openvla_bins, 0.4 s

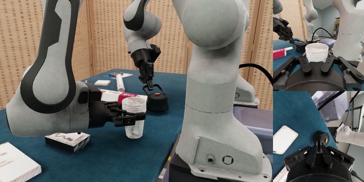R 57 -22 861, 26 90 -34, 30 -41 -86, 6. L -2 62 628, 88 -1 48, 47 26 -84, 71. Camera 325, -1 -95 -30

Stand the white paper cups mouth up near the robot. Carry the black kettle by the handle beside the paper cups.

128 128 129 128 129 129 102 128 128 128 128 127 127 254
